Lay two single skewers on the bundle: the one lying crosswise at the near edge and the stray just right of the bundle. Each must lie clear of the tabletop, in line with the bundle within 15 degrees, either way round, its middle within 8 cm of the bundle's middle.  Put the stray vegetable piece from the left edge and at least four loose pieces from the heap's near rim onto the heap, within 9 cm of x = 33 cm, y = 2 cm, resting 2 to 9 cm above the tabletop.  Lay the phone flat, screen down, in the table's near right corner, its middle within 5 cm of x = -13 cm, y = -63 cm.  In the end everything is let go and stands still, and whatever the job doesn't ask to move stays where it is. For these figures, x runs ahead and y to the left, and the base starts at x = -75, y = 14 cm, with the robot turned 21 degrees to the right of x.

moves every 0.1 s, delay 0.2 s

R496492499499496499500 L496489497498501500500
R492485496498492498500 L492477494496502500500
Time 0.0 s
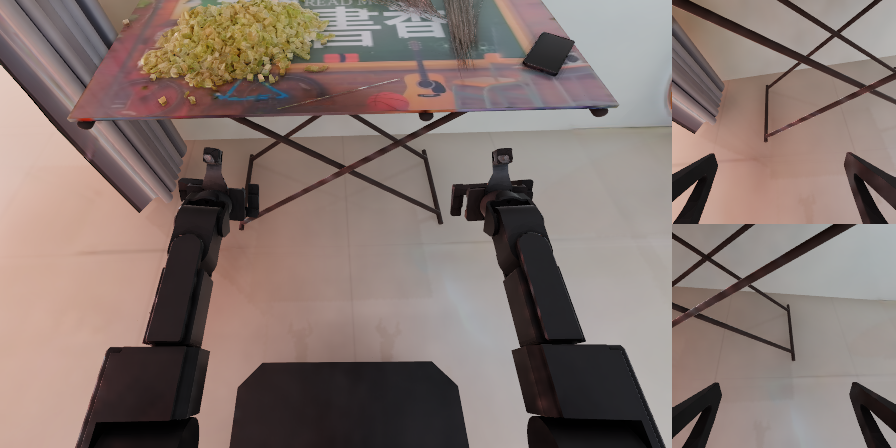C560 R581630348510555583599486497099e586606231 L446628348493553584599514499099e438606230

R489469496498487496494 L482454492496503501491
R487460494497483494494 L472442489495504502491
R486454495498482494492 L469432490497504503489
R483452497498482494495 L473430491497505503494
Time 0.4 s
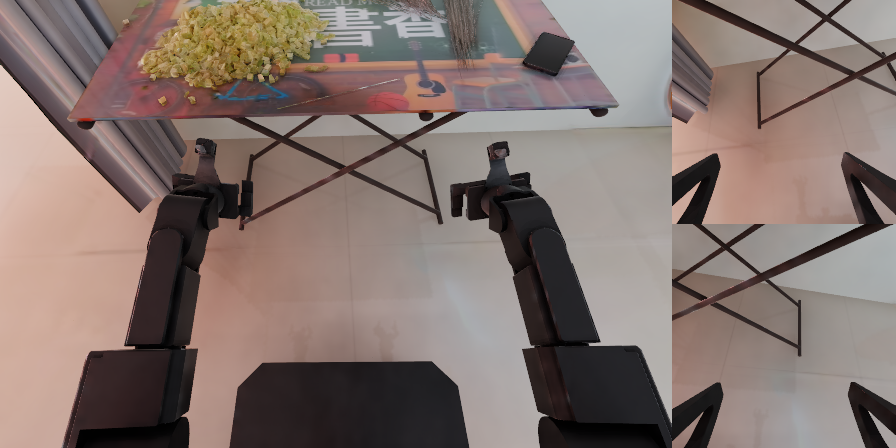C560 R577626345501561579598484512095e590604231 L445622343499564577599510493092e434605230

R482451498499481494493 L472430490497505503490
R482453496498481494500 L468434487496505504493
R485456495497482493493 L462443481495505504489
R483455496498481494495 L458449478494504503493
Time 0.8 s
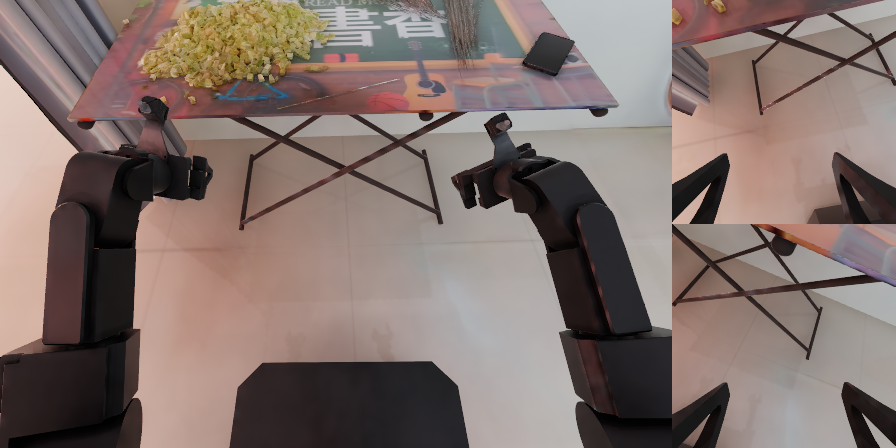C560 R569610343484567572590480539085e600599236 L436601336506573568598508483078e421599233

R485462496499484495493 L458463478495503504489e441458490
R488471496499488495500 L464473482496503504492e442455484
R487478494498488496500 L465484477493504506500
R490484497499491497500e518483514 L481493484495502503500
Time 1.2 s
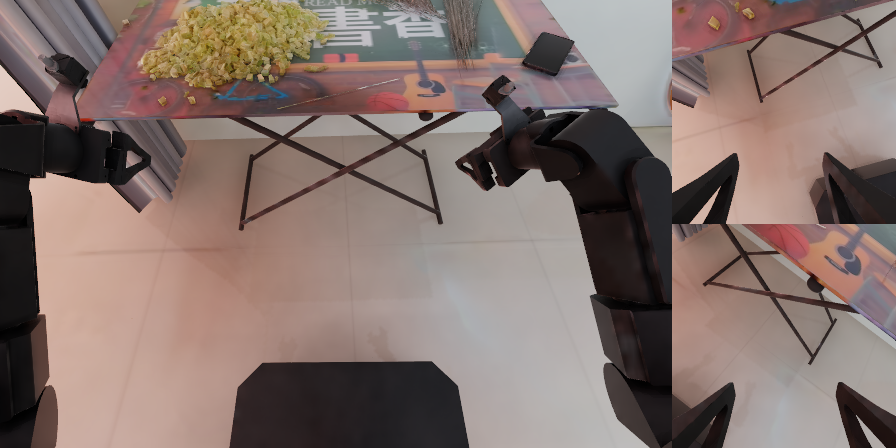C560 R563595340473572564577477559076e608593246 L422584328511579560597505475063e404588232

R492485497499492497495e520479515 L478496485496501502493e471468480
R488487492497489496495 L472495480495503501493e463455473
R485483493498488495500 L458497473492502507500
R488487496499492497500e517478516 L474498485495500502500
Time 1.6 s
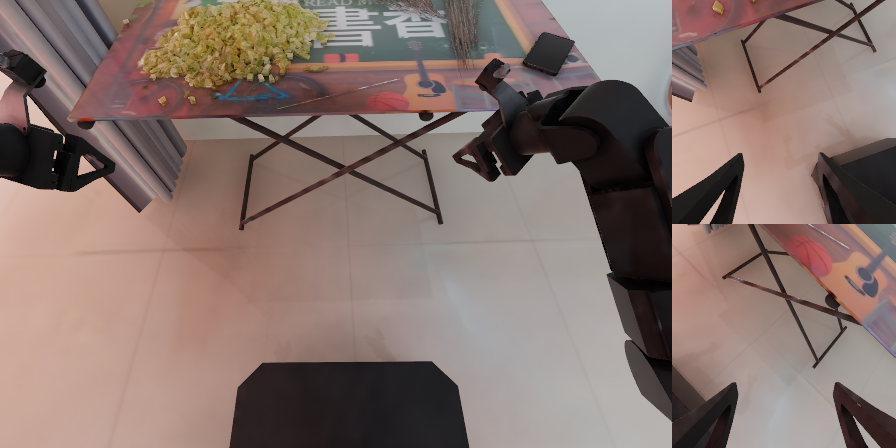C560 R558589339467576556567477570072e613587253 L415581320515583554595503469055e391577226

R488490496499492497494e520473516 L476501486495500501494e479463481
R489493490497489494494 L471500480494502501494e475451476
R482489491497488496500 L456500473491501506500
R485492493498491498500e511477516 L472498486496500502500
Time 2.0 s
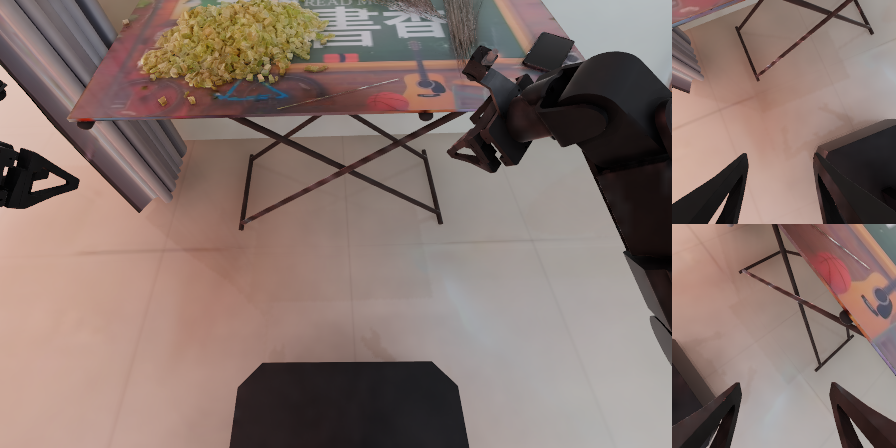C560 R552584337463579549557477579066e618579260 L406581313517587547593501464049e382564216

R484494494499492497494e513473518 L475503486496500501493e489467486
R485498489497489494494 L471504481494502501493e487459484
R478495489496487496500 L459505476491501505500
R485498493497492498500e504480516 L474501489496499501500
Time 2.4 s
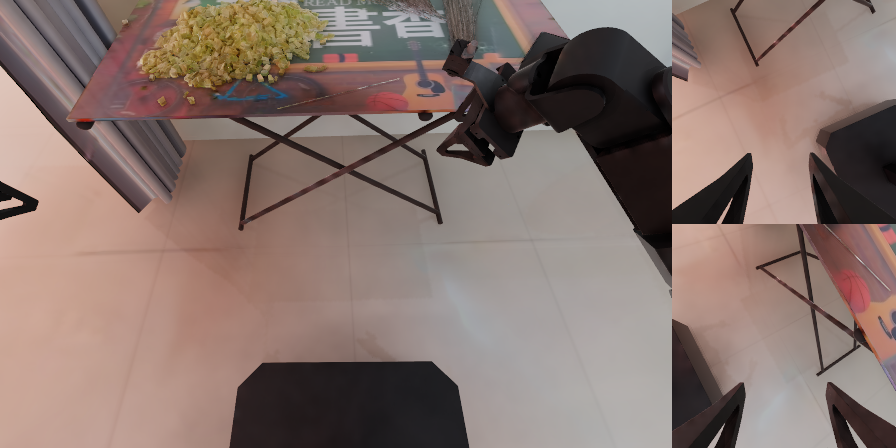C560 R545581334460582541544478587060e620571267 L397582304518590540592500461042e377551208

R477500492497491498493e501477521 L486512496e495481497
R475504486495487494493 L493523497e495482500
R478502490497489496500 L491523493495500503500
R471502490496488497494e489482524 L495512498497500501500
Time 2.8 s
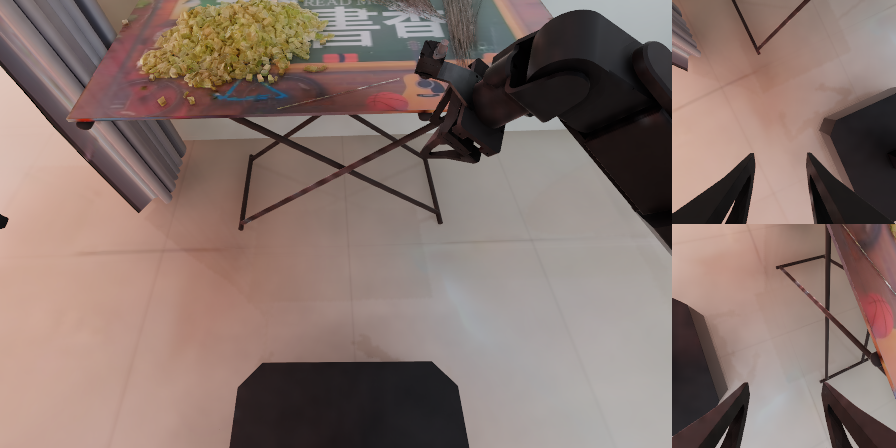C560 R537579330458585531530480593053e619564275 L389585300517591538592499460039e375543204

R467504486494486496494e487476530 L496503501
R474501491497488496500 L496500501
R472503489495488497493 L496500502e497488504
R468506486494487496493e478482527 L497499502e496487504
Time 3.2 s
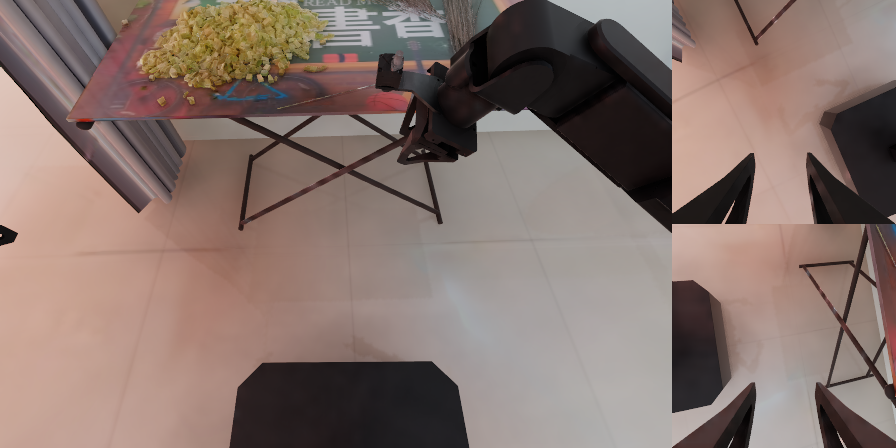C560 R526578326458588520512483598045e615557285 L388590298517592535592498460039e374541204

R470503490496489497500e481475527 L496500499498501503500
R475501491497488495494
R471505488494487495494
R471505489495489496500e473480523
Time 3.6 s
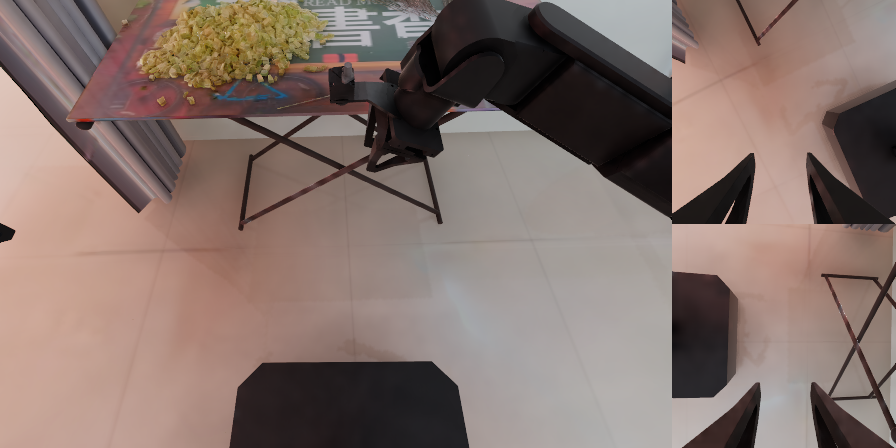C560 R515579321459591508494488599037e607550294 L387589299516592535592499460039e374538205

R472505491496489497493e475474523
R481506493497489495493
R478509493496491496500
R481507491496493497500e479481514
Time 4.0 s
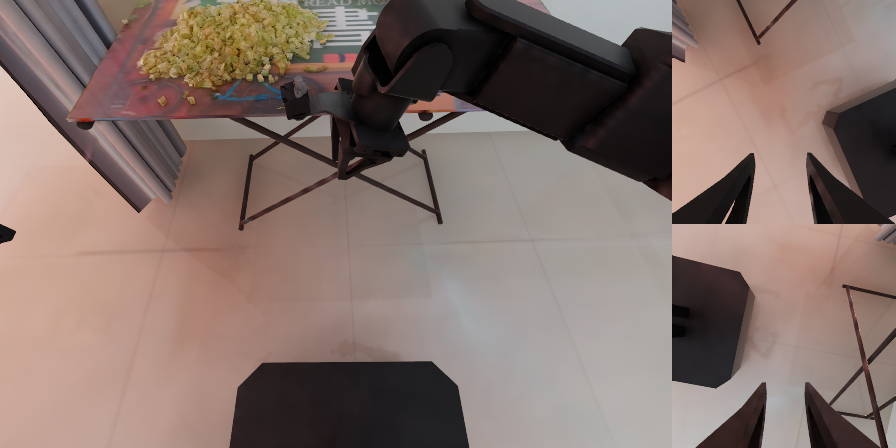C560 R504579317463593497476494597027e597543302 L387590299516592535592499460039e373538205

R492511496498497498500e490478510 Le499494501
R502512503501500497500 Le498494501
R502516502
R502517499e498495502
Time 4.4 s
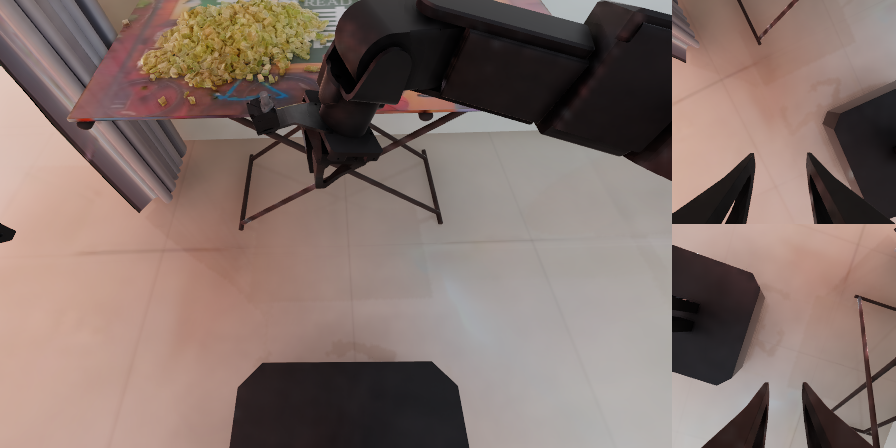C560 R497581314466593490467497594025e590537307 L387590299515592535592500460039e373537205

R501515498498500499500e497492503
R504512500500499497500
R502509503
R501511501
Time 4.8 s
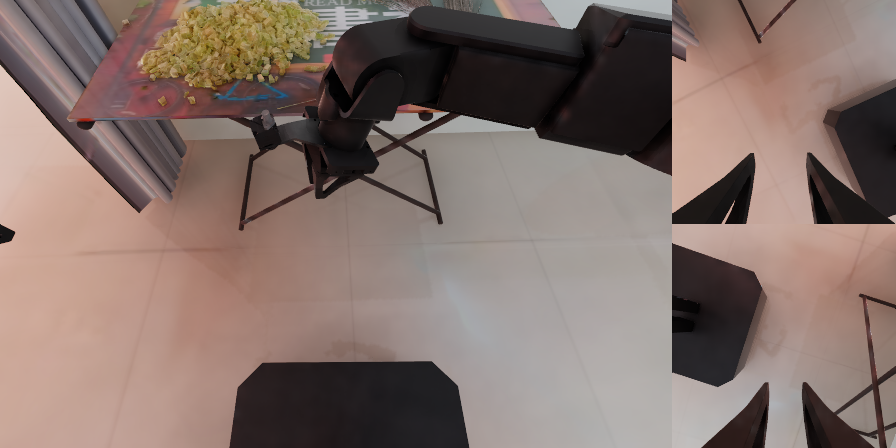C560 R497586313466593489467499594025e589536307 L387590299515593534592500460040e373536205

R501509500
R500507498e497496502
R500507497e497496502
R502505499
